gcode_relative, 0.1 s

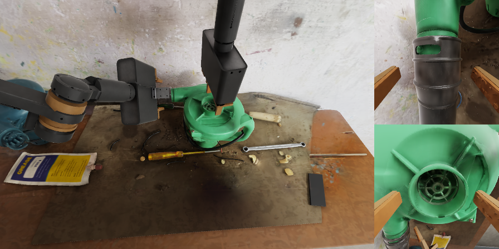R 593 -69 196, 0 0 -100, -98 -21 0, 72. L 645 81 159, 63 -32 -71, -75 -5 -66, 72. Base. Head 0 55. Camera 273 1 540, 57 0 -82, 0 -100 0

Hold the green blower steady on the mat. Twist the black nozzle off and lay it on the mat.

T1 G91 G1 X-0.1 Y0.0 Z-0.6
T2 G91 G1 X0.2 Y-0.5 Z-0.8
